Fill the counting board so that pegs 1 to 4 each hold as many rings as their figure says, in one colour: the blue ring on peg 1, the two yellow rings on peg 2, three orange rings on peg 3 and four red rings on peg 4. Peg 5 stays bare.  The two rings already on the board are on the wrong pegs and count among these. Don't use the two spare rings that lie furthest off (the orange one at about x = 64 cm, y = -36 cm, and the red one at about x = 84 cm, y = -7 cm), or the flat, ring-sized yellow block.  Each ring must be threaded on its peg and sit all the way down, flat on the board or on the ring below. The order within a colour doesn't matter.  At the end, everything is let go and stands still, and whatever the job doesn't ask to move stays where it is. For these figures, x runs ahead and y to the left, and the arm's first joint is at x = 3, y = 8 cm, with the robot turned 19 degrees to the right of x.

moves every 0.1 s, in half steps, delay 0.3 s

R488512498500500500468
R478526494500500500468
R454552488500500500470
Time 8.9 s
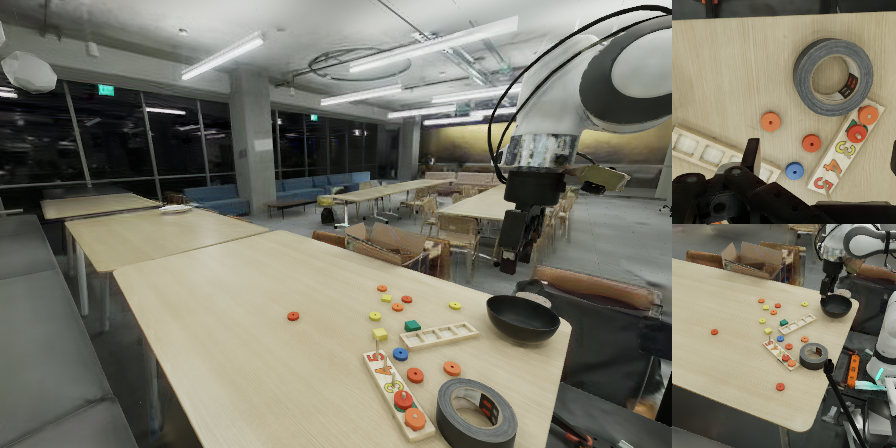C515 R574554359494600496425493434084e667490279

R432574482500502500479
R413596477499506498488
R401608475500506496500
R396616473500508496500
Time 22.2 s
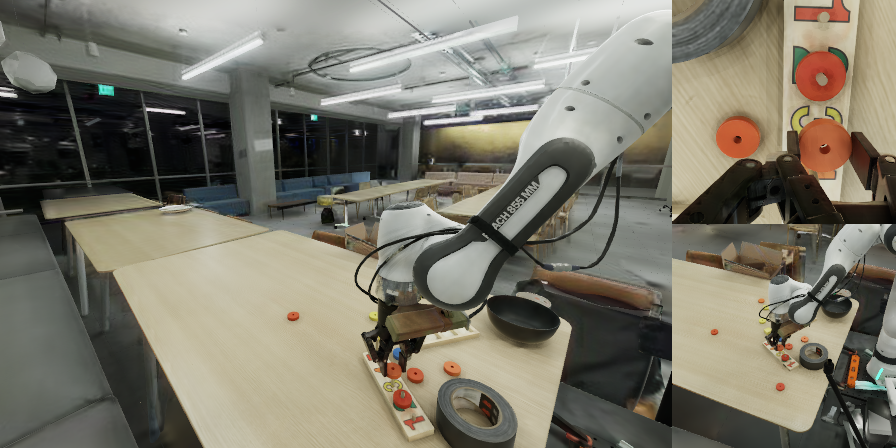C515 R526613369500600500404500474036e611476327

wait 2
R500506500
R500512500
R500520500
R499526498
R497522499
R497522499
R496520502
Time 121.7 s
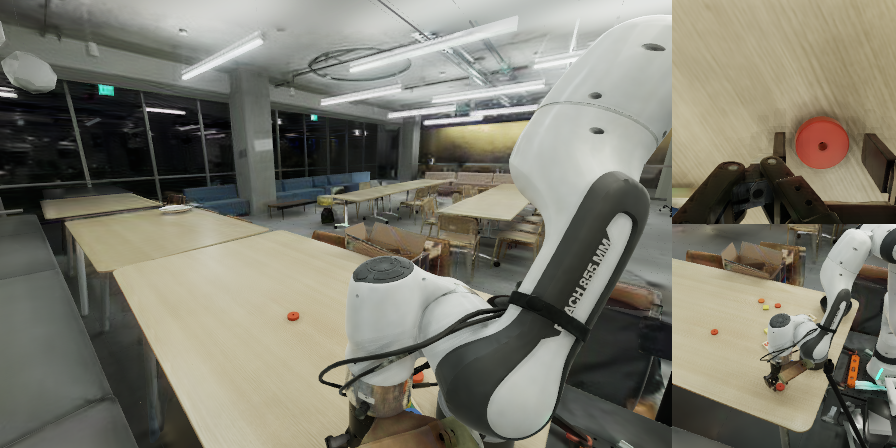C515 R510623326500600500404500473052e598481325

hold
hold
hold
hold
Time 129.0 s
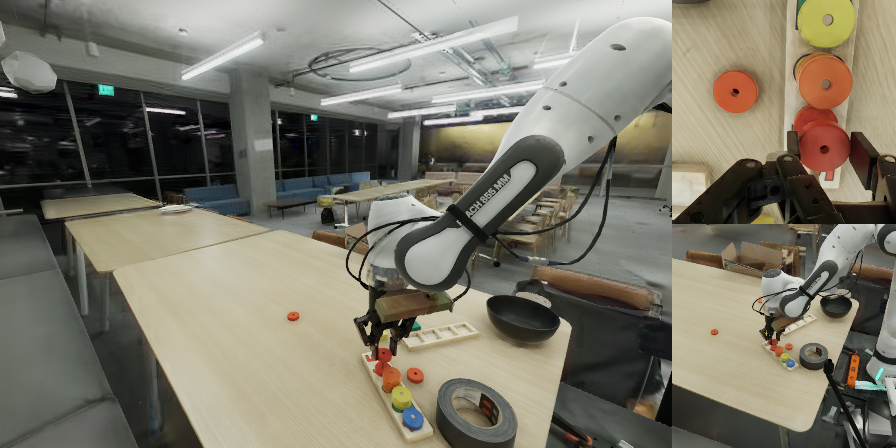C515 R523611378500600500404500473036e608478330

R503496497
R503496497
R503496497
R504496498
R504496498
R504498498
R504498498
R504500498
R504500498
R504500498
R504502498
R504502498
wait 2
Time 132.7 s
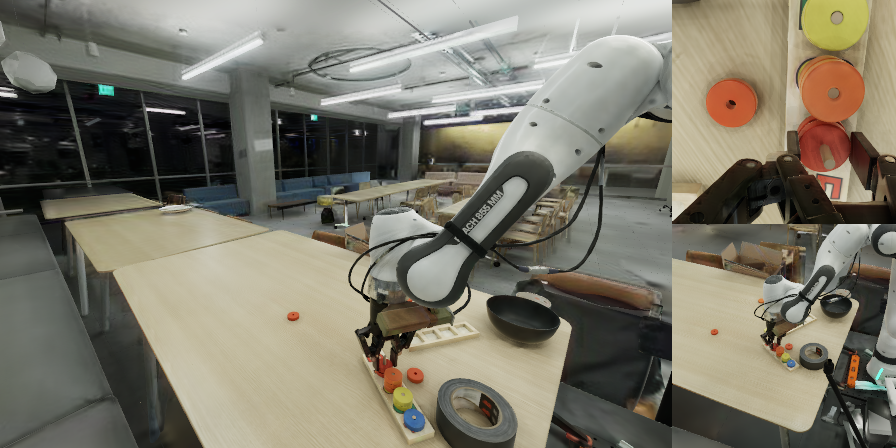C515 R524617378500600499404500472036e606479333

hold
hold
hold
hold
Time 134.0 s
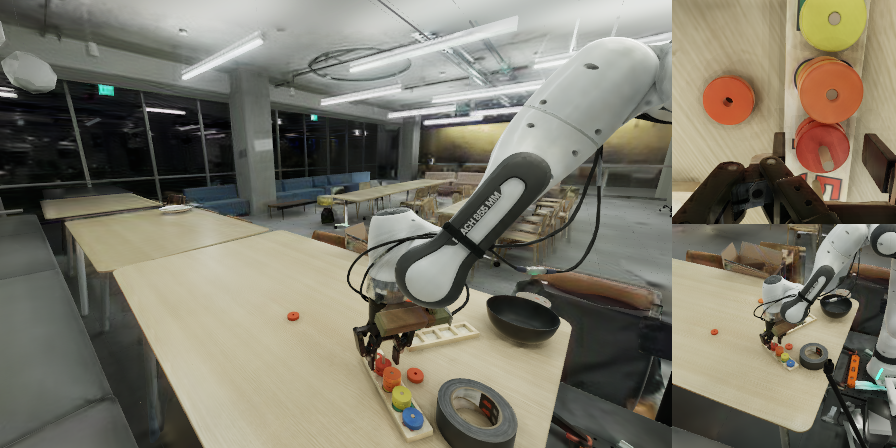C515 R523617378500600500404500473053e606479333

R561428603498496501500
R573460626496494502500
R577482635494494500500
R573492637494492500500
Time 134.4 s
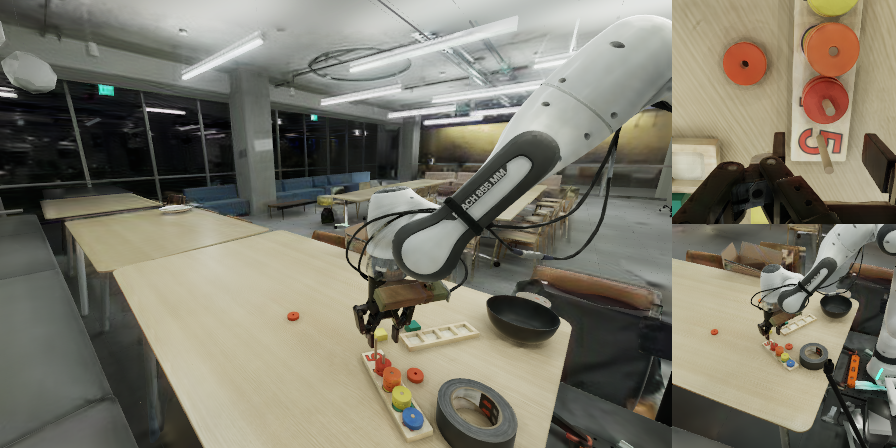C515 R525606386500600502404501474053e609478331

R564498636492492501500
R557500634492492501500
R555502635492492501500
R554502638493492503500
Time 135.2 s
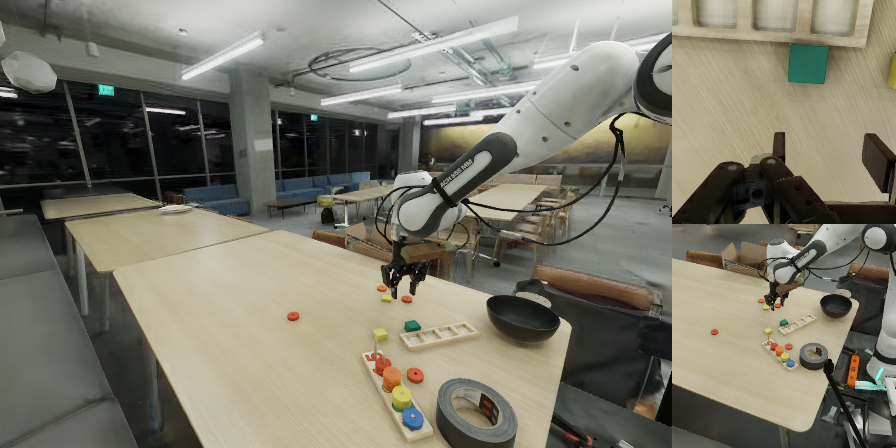C515 R548603430502600503405503470053e610481343

R534532609491492506500
R518552575491494506500
R504564546493494505500
R491560521493494505500
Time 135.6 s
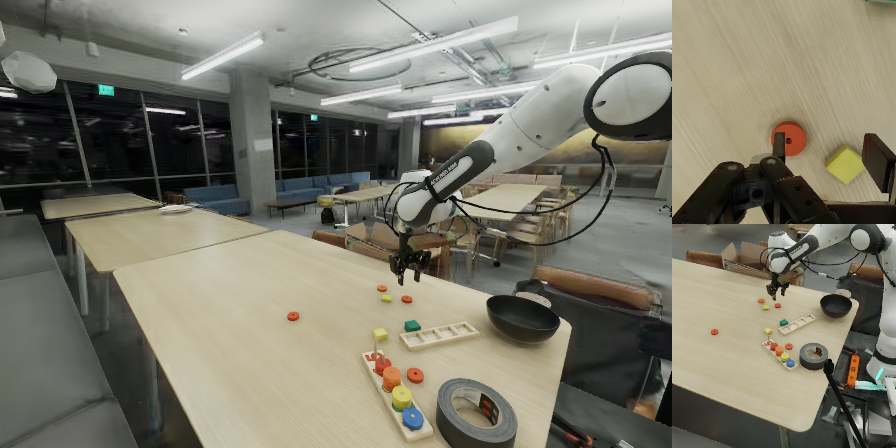C515 R557604450502600503405503468053e608486353

R487548510496496506500
R486524508497496508500
R487506505499496509500
R486494503499498509500
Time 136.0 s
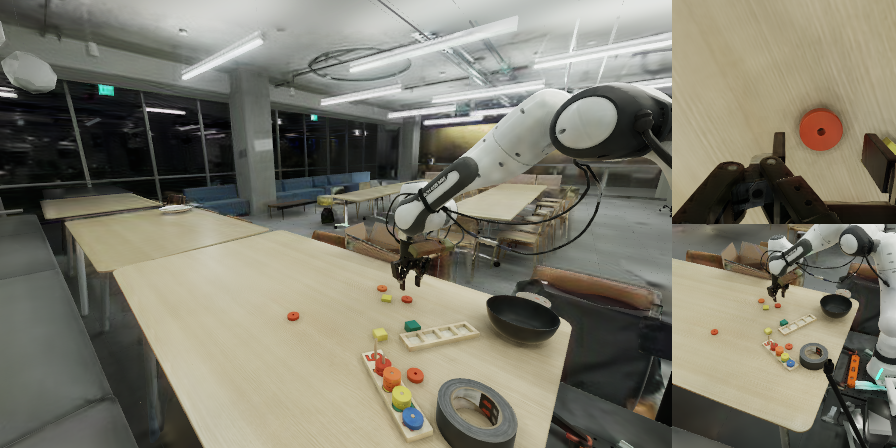C515 R560613457504600501406504466053e606492361

R488492503499498509500
R489492500497498510500
R489492500497498510500
R494494500499498507500
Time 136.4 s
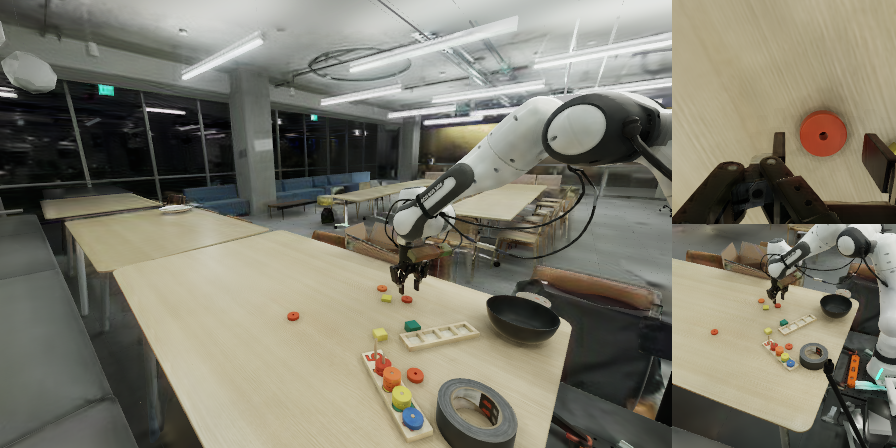C515 R560616458504600501406504466053e605494363

R497496499
hold
R498498496
R500498496
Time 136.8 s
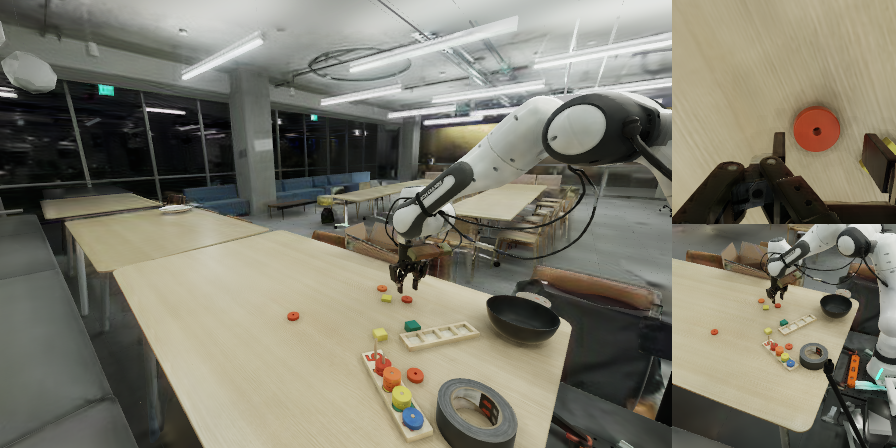C515 R559616458501600500406501466053e605494363

R501498497
R501498497
R501498497
R501498497
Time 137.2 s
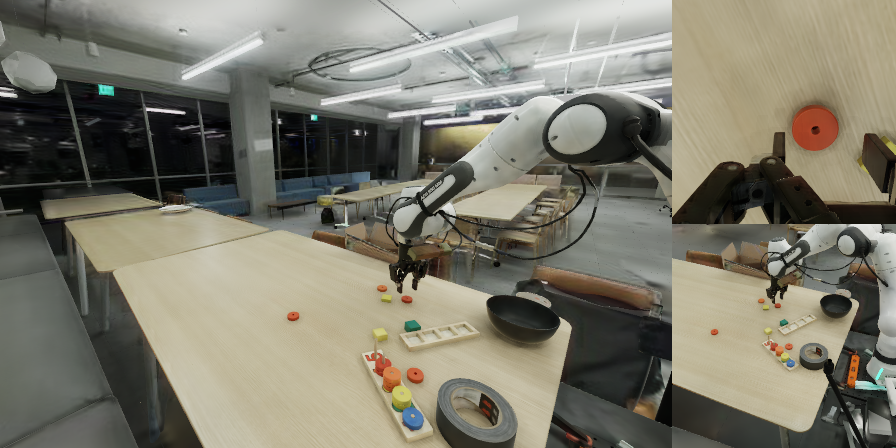C515 R559616458500600500406500465053e606494363

R503498497
R503498497
R503498497
R503500497
R503500497
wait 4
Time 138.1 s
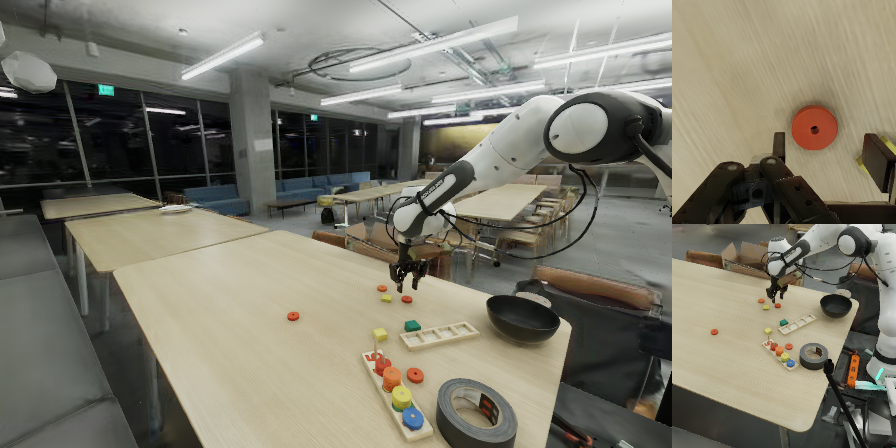C515 R559615458500600500406500465053e606494363

hold
R501518502
R502534504
R502546504
R500554506
R497548510
R496540510
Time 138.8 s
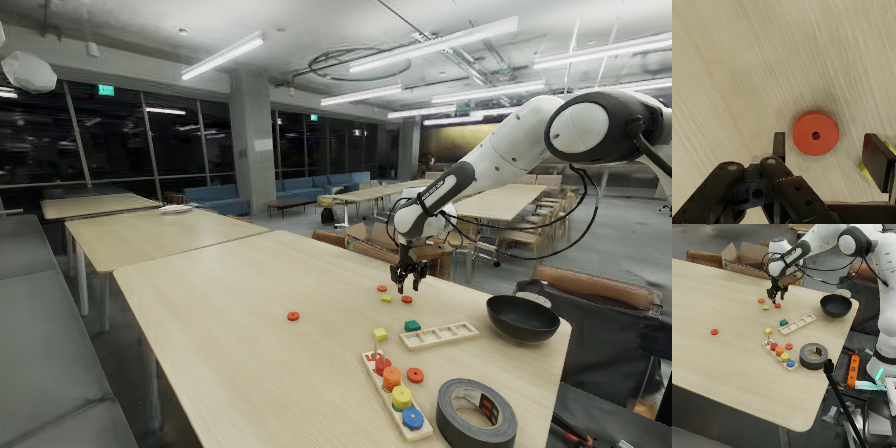C515 R559617457500600500406500465053e606494363

R494526511
R494518511
R494512511
R494510511
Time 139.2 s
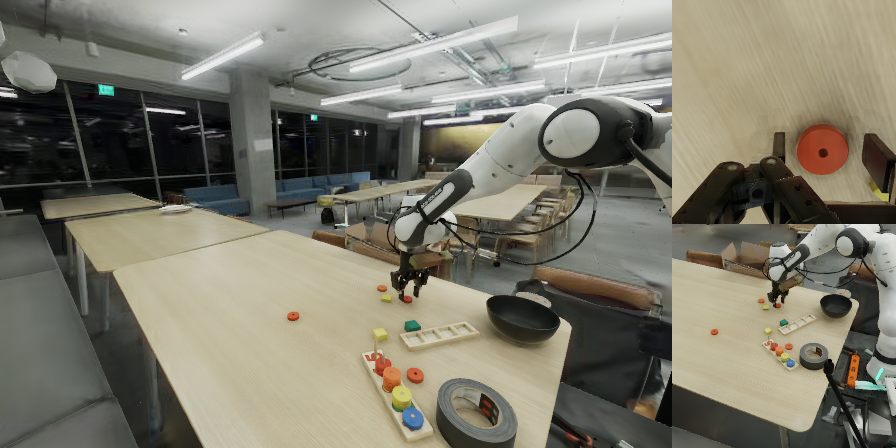C515 R560622457500600500406500465053e605496364

R494510511
R494510511
R494510511
R495508509
R495506509
R496502506
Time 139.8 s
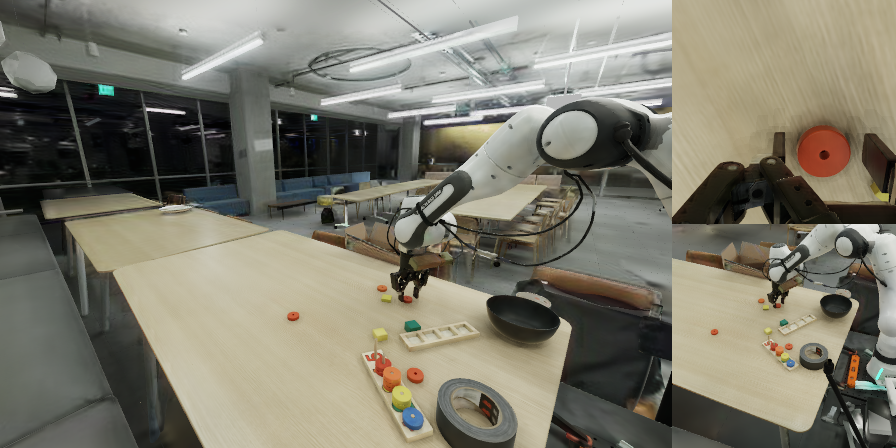C515 R560623457500600500406500465053e605496365

R497500503
hold
hold
hold
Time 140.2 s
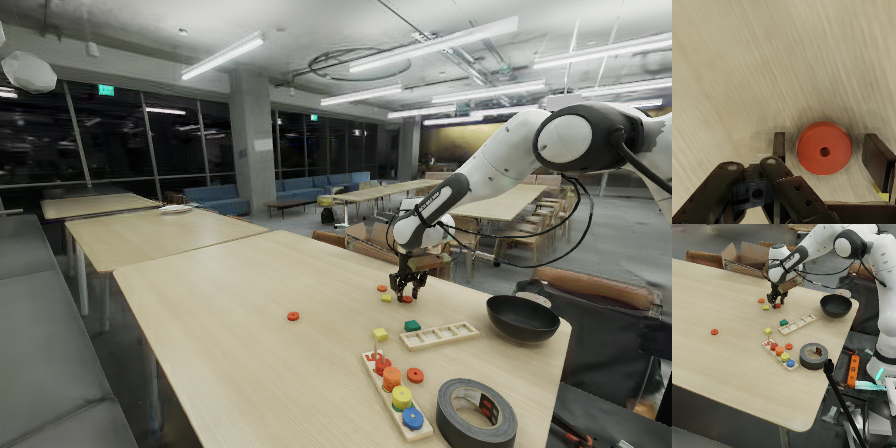C515 R559624458500600500406500465053e604497366

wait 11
R501498497500500500460
R501498497500500500460
R501498497500500500460
R501498497500500500460
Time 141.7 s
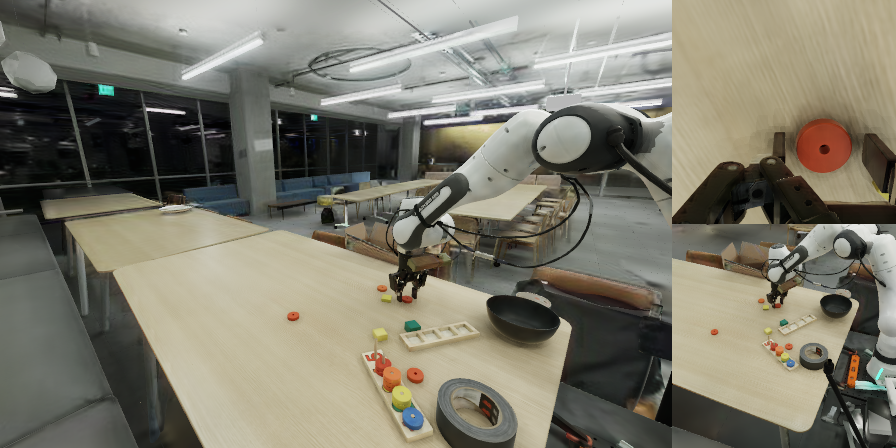C515 R559624458500600500406500465052e604497366

R501498497500500500464
R501498497500500500464
R501498497500500500464
hold
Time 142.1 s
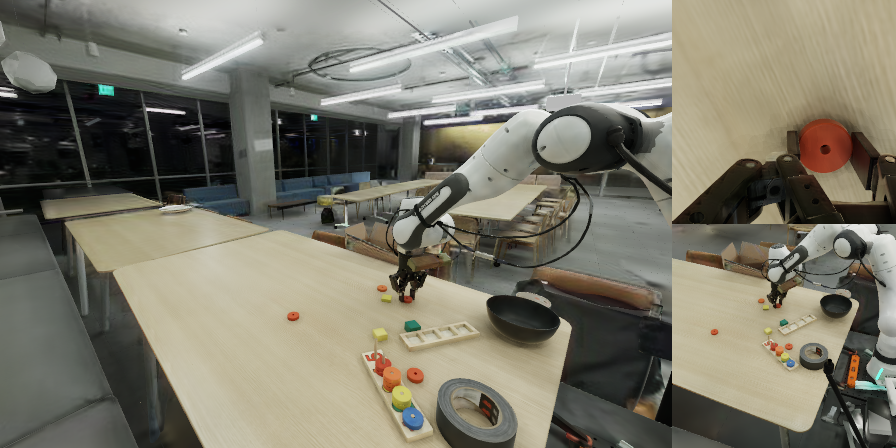C515 R559624458500600500406500465036e604497366

hold
hold
hold
hold
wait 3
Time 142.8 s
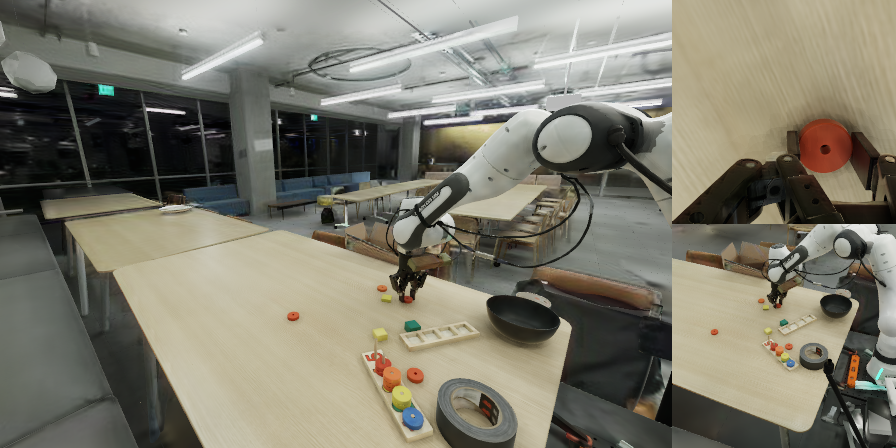C515 R559624458500600500406500465036e604497366

hold
R500484500
R500466500
R500428500
R499396498
R485384469
R472384442500502500490
R456422403
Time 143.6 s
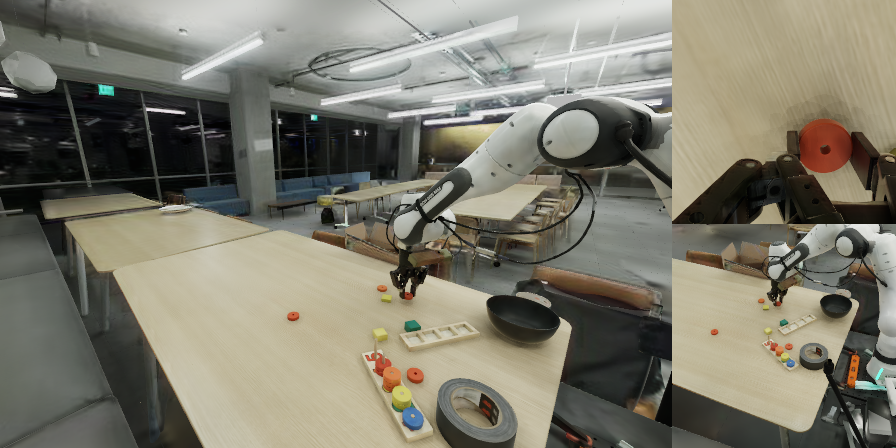C515 R559619458500600500406500465036e605495363

R446460373501506497490
R444490357501508497490
R445502354503510497490
R447504360505510496490
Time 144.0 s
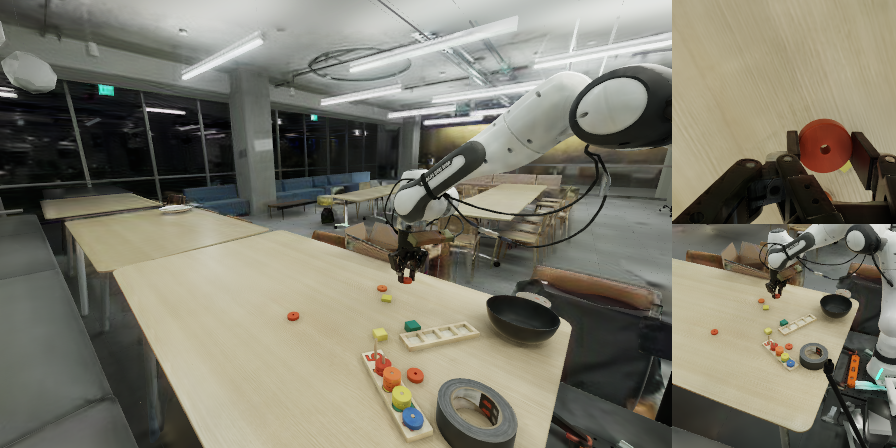C515 R554602450499600499407498464036e608487355

R449502365507508497490
R451498369507508497490
R452498371508508499490
R451496373508508499490
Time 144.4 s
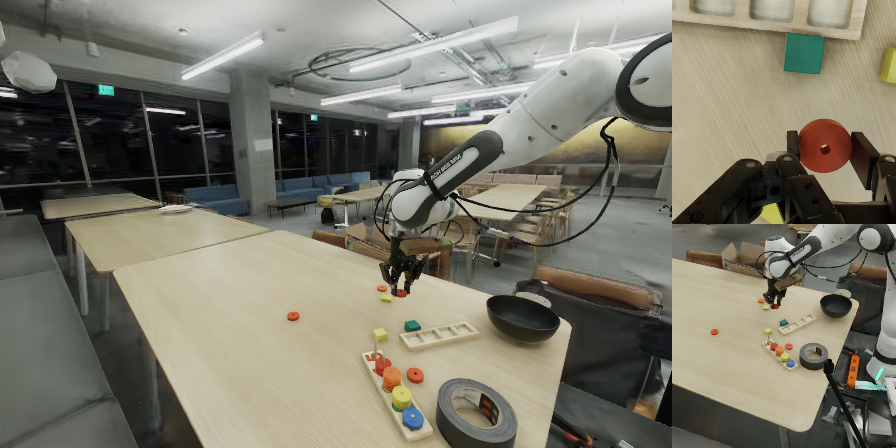C515 R544602427499600496406498467036e609482344

R449496374510508498490
R449496380510508498490
R449498385509508501490
R453504400509508501490
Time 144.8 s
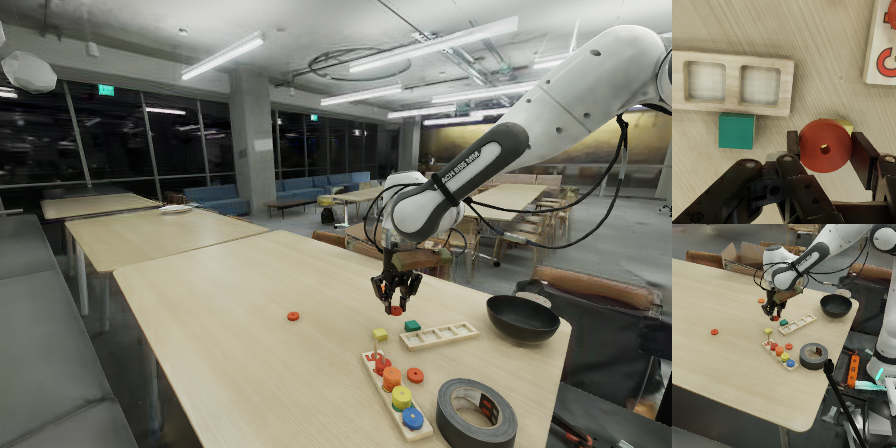C515 R535602405500600496405498469036e611478335

R456510414509508501490
R468524444509506501490
R476536467507506501490
R485538491507504501490
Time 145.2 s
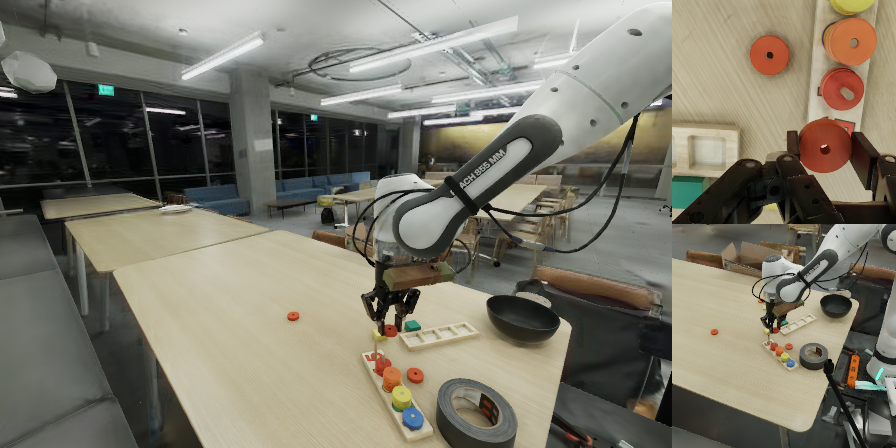C515 R527602385500600497404499471036e612476329

R487538505506504500490
R486530512506504500490
R484522513506504500490
R482516514507504501490
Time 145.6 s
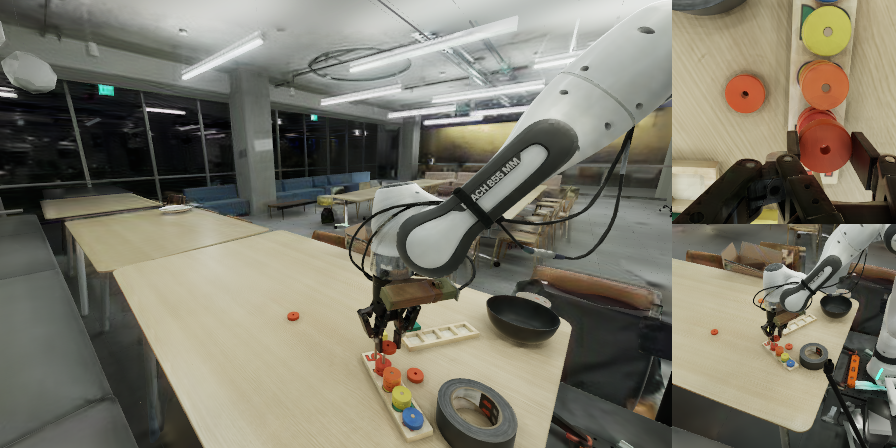C515 R525606377500600497404500472036e612476327

R482512514505502502490
R484512513505502502490
R484512513
R487512512
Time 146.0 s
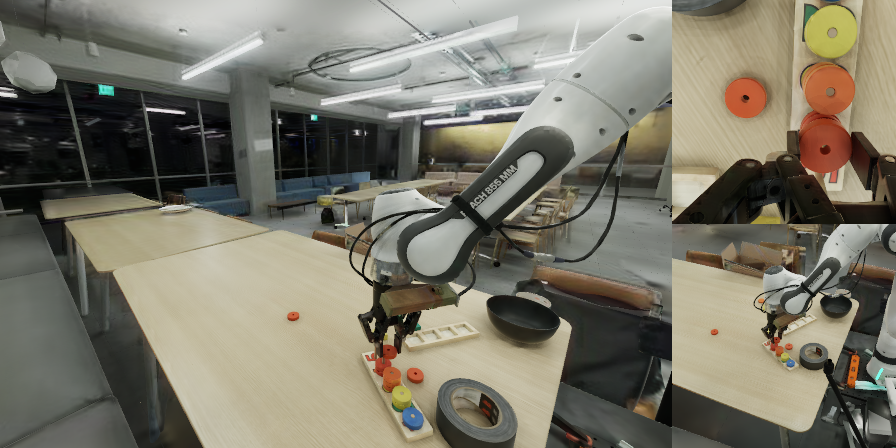C515 R526608377501600498404500473036e611477328

R489512509
R489510509
R489510509
R489510509
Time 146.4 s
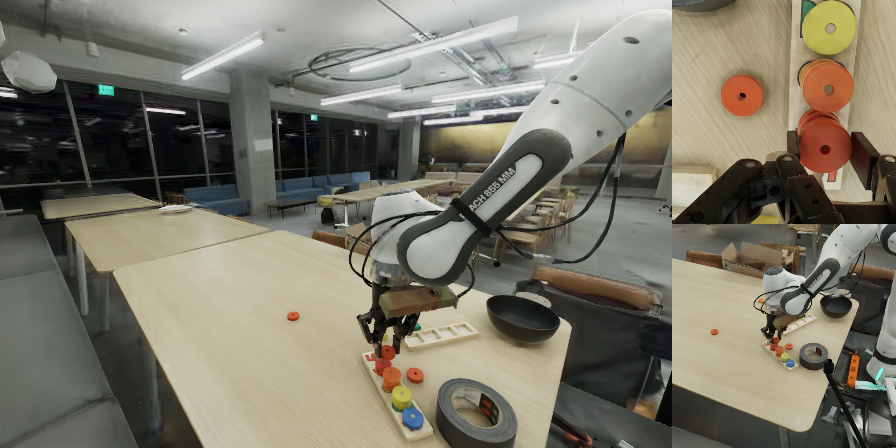C515 R525609377500600498404500473036e610477329

R489510509
R489508509
R489508509
R489506509
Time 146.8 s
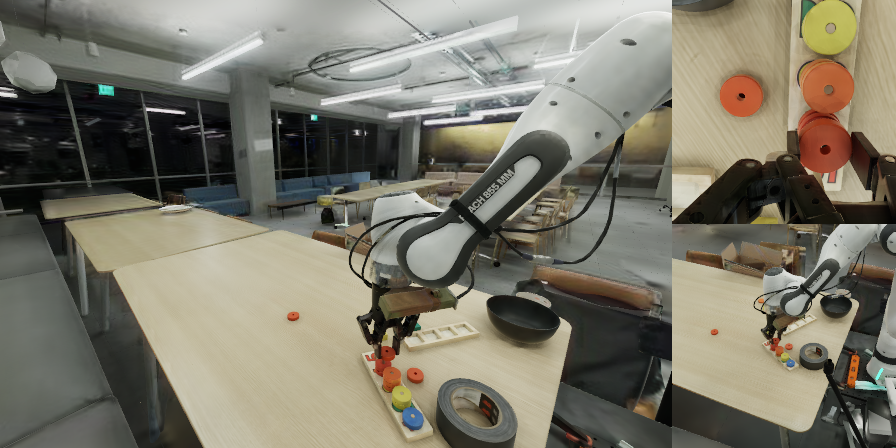C515 R525610377500600498404500473036e610477329

R489506509
R490506508
R491504506
R493502505
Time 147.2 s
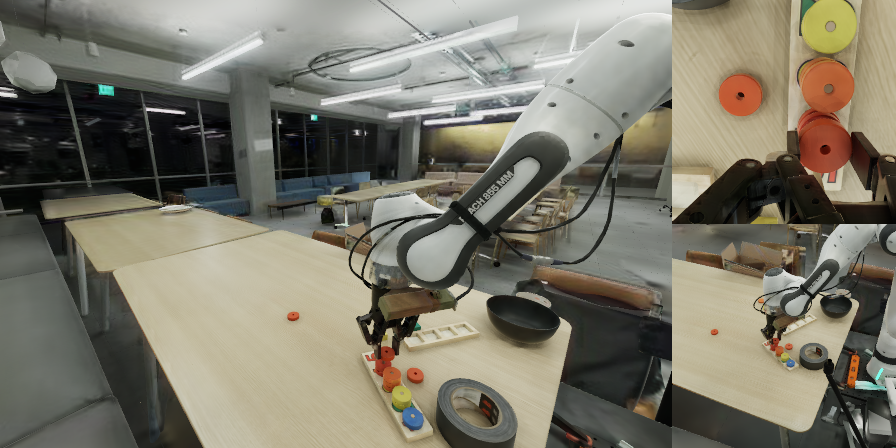C515 R525610378500600499404500473036e610477329

R495500504
R498500505
R501500502
hold
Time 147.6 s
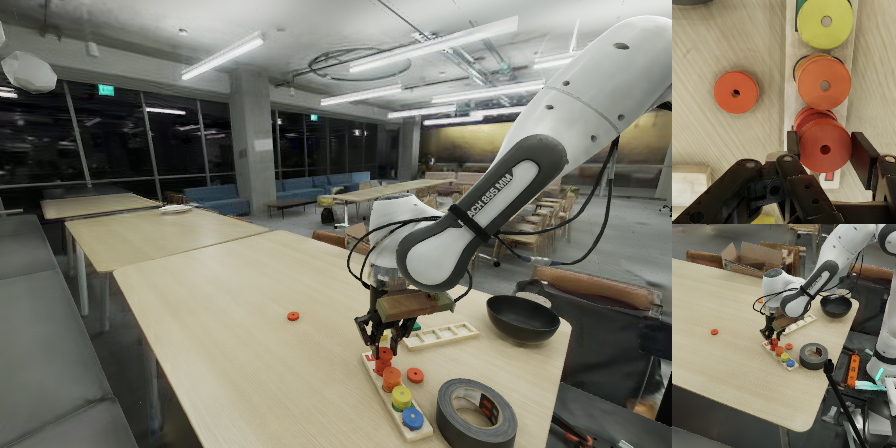C515 R524611378500600500404500473036e609477330

hold
hold
hold
hold
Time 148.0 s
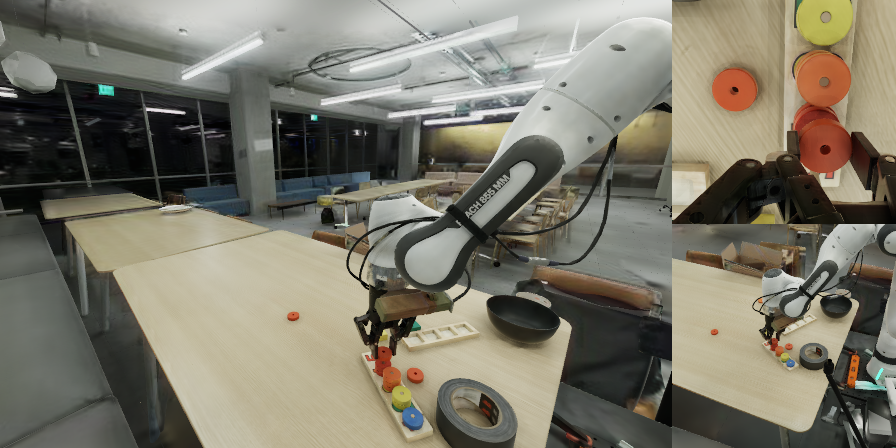C515 R523611379500600500404500474036e608478330

R500504500
R500510500
R502516499
R504520498
R504518500
R504520500
R504520500
R504518498
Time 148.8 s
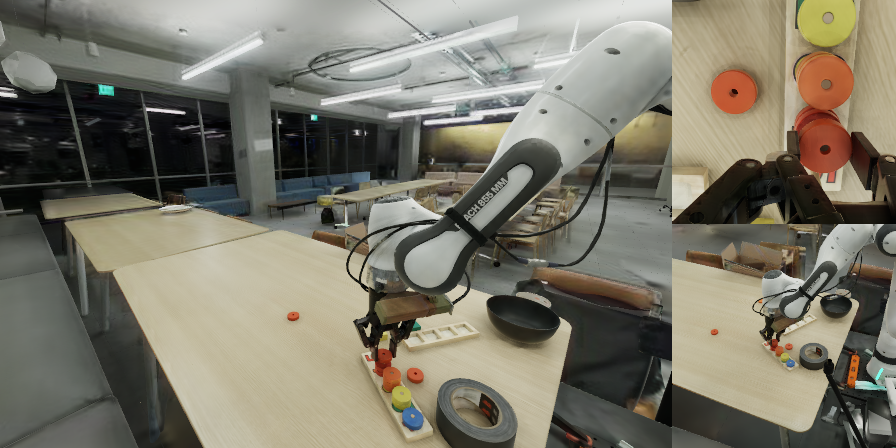C515 R523612378500600500404500473036e607478331

R504512498
R504508498
R504504498
R504502498
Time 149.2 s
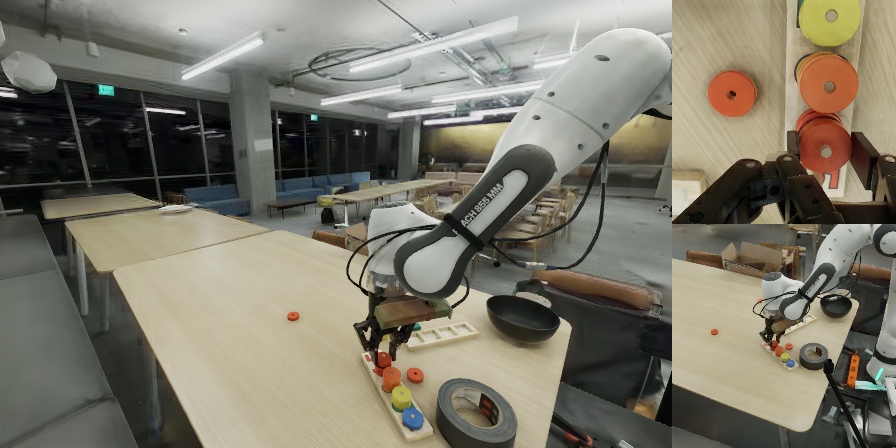C515 R523615379500600499404500473036e606479332

R504502498
R506502498
R506502498
R504500498
hold
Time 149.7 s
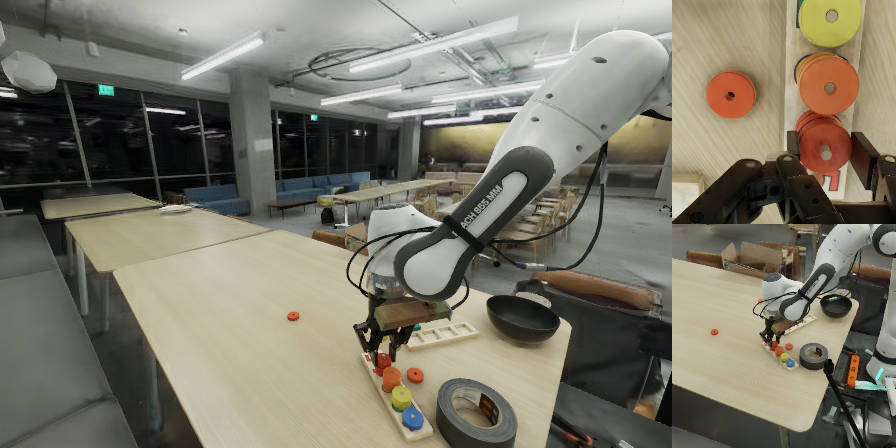C515 R523615379500600500404500473036e606479332

R504498498
R504498498
R504498498
R504498498
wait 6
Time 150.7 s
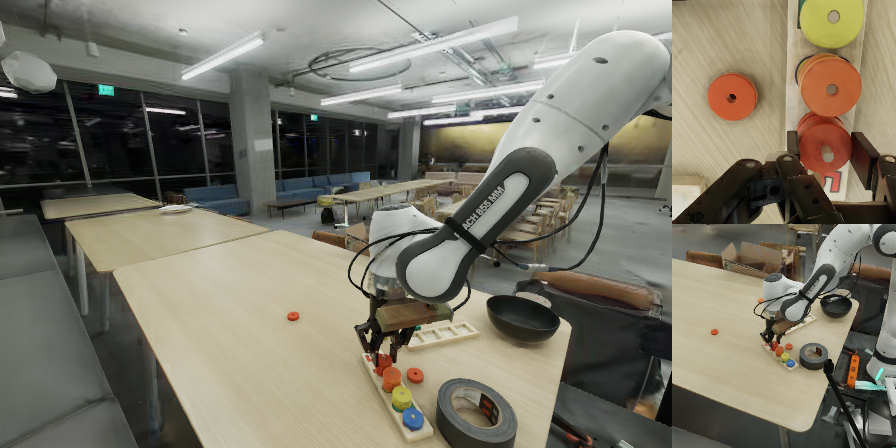C515 R524616378500600500404500473036e606479332

hold
R498498501500500500516
R498498501500500500516
R498498501500500500516
R500496500500500500511
R500488500
R500480500
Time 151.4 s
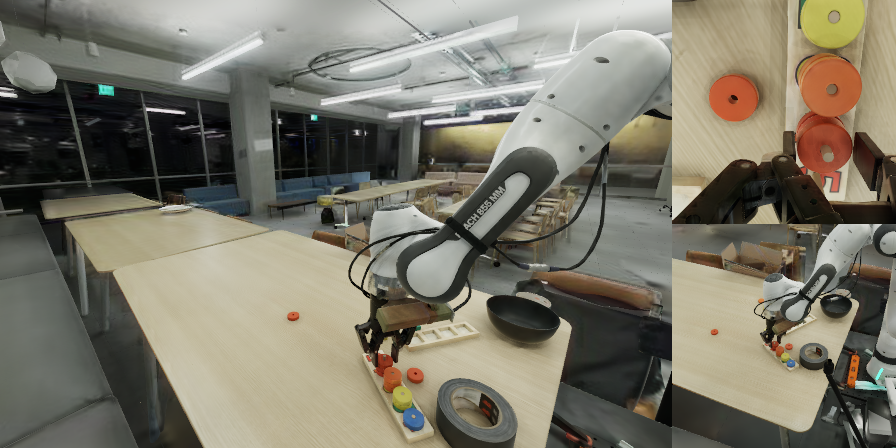C515 R524616378500600500404500473045e606479332

R502466499499510498500
R504454498499520498500
R516442496499538498500
R526434494497550499500
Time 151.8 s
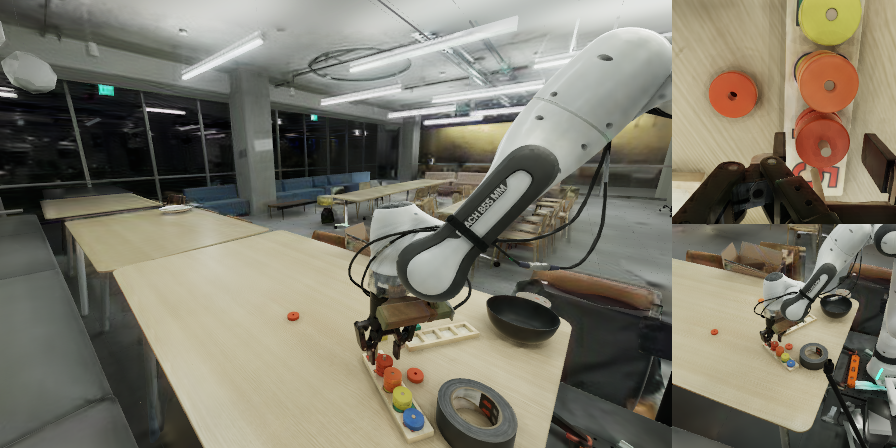C515 R524614379499600500403499474052e607478331

R547446489497562499500
R566460486498568501500
R576486480496574502500
R578506479496578502500
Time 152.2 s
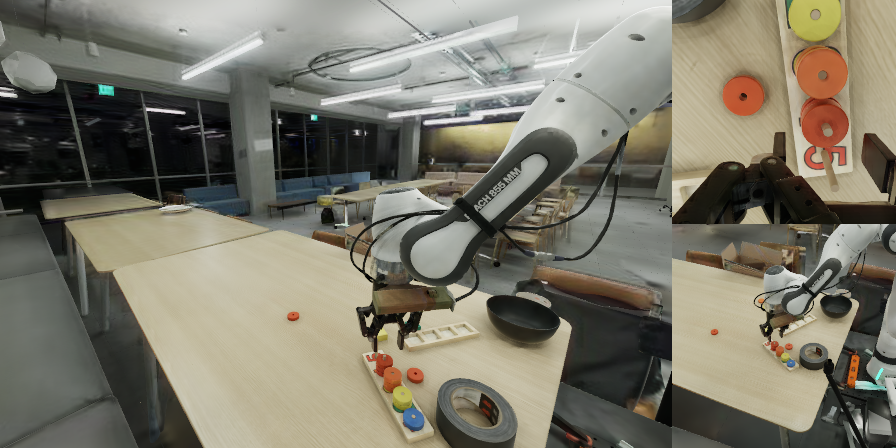C515 R526606379500600501400500492052e612476327

R563524481494578502500
R549536487497578503500
R527544493497572503500
R514548497497566503500
